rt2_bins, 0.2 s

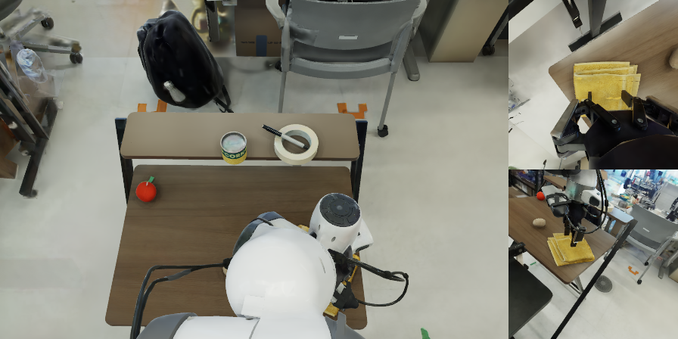R 549 -128 60, 0 -1 -100, 42 91 -1, 71. Camera 245 2 1034, 51 3 -86, 5 -100 -1

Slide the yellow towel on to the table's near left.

0 130 128 116 128 128 128 59
